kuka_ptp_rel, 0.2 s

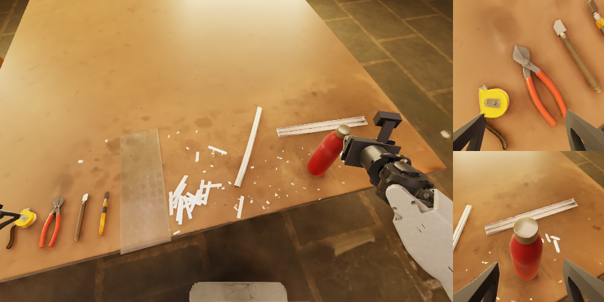R joints 12 -42 9 133 -67 -37 -58, 493 -290 326, 83 -16 -53, -18 -98 1, 58. L joints 34 98 -82 -83 66 7 31, 351 717 158, 38 -19 -90, -42 -91 1, 73. Torso joints -164. Base. Head 0 58. Camera 159 63 822, 52 0 -85, 0 -100 0

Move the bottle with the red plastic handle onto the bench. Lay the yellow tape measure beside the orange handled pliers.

R: PTP_REL {A1 0.13, A2 0.66, A3 0.43, A4 0.04, A5 -0.39, A6 0.00, A7 0.04}
R: GRIP(59.0)
L: GRIP(74.0)
